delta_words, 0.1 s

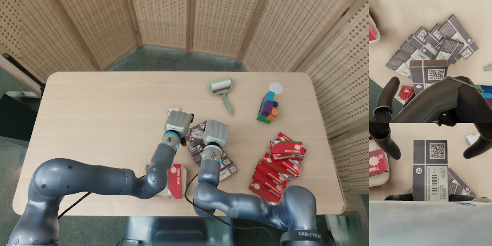R 72 742 223, -46 88 11, 25 1 97, 46, tips -19 94 119, -37 131 137, -41 83 88, -49 72 68, -62 80 53. L 9 731 241, 44 89 -11, 24 0 97, 85, tips 18 73 133, 30 144 140, 31 77 82, 45 70 68, 61 81 61. Camera 897, 0 93 36, 100 0 0

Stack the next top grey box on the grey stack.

R left 1 down 1 near 1 tipaway 0 close 19t500499501 L right 18 down 12 near 6 tipaway 0 close 3
